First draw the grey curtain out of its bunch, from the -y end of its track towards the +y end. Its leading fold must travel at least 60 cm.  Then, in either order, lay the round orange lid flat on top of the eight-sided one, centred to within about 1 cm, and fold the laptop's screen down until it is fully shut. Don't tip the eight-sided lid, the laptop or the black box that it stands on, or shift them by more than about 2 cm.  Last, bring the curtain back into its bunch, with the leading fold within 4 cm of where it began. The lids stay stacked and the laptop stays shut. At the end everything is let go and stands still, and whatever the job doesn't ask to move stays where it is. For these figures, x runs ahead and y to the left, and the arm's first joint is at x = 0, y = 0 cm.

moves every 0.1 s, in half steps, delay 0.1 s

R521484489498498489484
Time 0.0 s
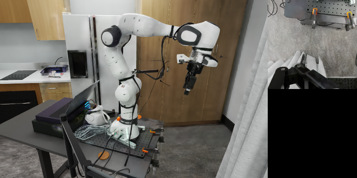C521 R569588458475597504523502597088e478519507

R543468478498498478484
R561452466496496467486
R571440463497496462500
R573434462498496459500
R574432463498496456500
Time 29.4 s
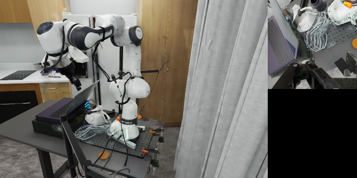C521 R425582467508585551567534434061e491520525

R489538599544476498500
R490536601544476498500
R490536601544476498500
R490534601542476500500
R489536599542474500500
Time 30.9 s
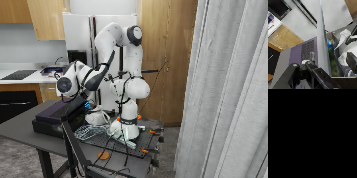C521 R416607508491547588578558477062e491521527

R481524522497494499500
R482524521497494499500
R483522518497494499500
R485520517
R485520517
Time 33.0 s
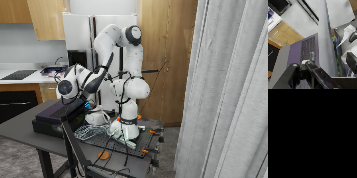C521 R412613513489548587579558479061e491521528

R500498500500500500460
R500498500500500500460
R500498500500500500460
R500500500500500500467
R490492504497500492477
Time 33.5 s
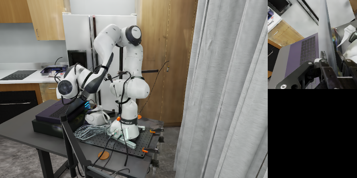C521 R412613513489548587579557479019e491521528

R482486504496500486486
R466478510491502475494
R452470514489502467494
R435462517488504458494
R425462519487504454494
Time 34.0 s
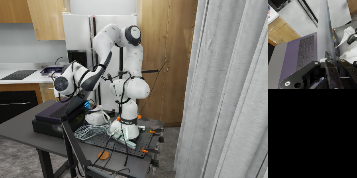C521 R409611514492552585585548479006e490521528

R419466518488506451493
R415470515488506451494
R414478514490506450493
R413482512490506450493
R411488513490504450493
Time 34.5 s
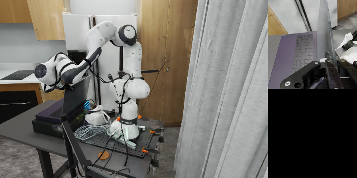C521 R395606519507559580595521476006e485520518

R411494513491504449493
R412500515493504450493
R412504515493504450493
R412510515494504449493
R411516516494504449493
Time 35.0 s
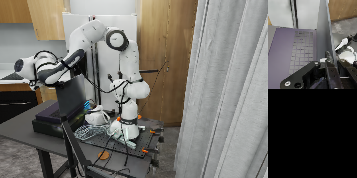C521 R381604523524561575597492475007e474521491

R433514509499502461493
R437518509498502463493
R445520506499502465493
R447522505498504466493
R459518502499504472494
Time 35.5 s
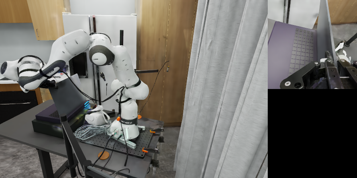C521 R370606526537558572593470477006e459532472

R463520502501504476494
R468518499501504478494
R471518499501502478494
R473518498500502481494
R473518498500502481494
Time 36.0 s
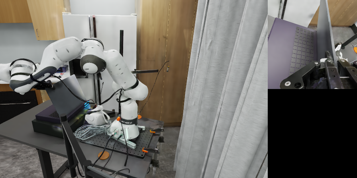C521 R364608527543556571589460478006e449540469

R475518497500504481494
R476518499500504481494
R479518497501504483494
R485516495501502487494
R490514495503502489494
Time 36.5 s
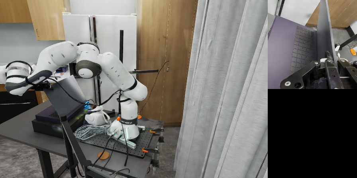C521 R361609528547554570586454479006e443544468

R493512493502502492494
R495510492502504492494
R495510492503504493494
R495510492503502493494
R496510490503502493494
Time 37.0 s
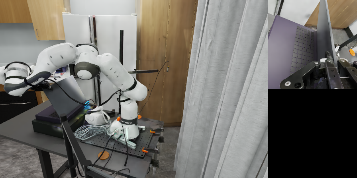C521 R360609528548553570585452478006e442546468

R499510491
R501508490
R504506491
R507506489
R507506489
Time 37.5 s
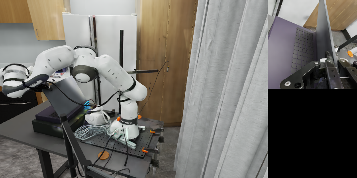C521 R359610529549550571584450477007e439549468

R507506489
R507506489
R481518496497502507540
R453530501493504511540
R435540505493504516540
R415542518492504521540
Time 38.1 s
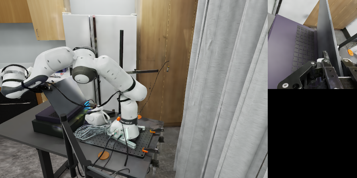C521 R357612528550551570584450477020e437551469

R399548523493502526540
R397548524494502528540
R394552526492504533540
R392556527489506540537
R394554526488506541529
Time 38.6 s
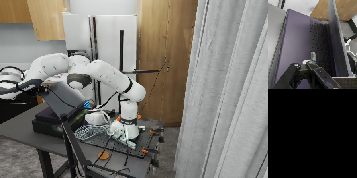C521 R346620530548559565586455476063e428560474

R395562528487504543520
R398566529486504546512
R404564527488504545500
R409574524486506549500
R412582522484506550500
